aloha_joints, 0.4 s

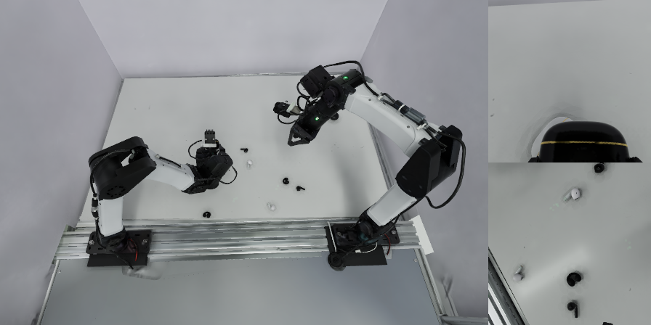R joints 32 93 88 -71 -21 -22, 257 -170 214, -1 43 -90, 83 -50 -25, 41. L joints -60 115 50 24 -56 -32, 326 106 69, 93 4 -36, 1 -100 -7, 54. Camera -197 -12 876, 49 0 -87, -3 -100 -2
[-1.052, 2.010, 0.870, 0.421, -0.986, -0.564, 0.57, 0.554, 1.626, 1.535, -1.241, -0.372, -0.383, 0.43]

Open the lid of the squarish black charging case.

[-1.128, 2.101, 0.956, 0.852, -0.993, -0.161, 0.45, 0.613, 1.733, 1.712, -1.303, -0.325, -0.041, 0.43]
